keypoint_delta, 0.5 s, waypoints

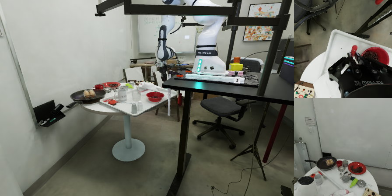R 171 342 1299, 20 98 -8, -38 1 -92, 16. Camera 473, 0 35 94, 100 1 0

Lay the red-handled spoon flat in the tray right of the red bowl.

R513592492488501490502500518
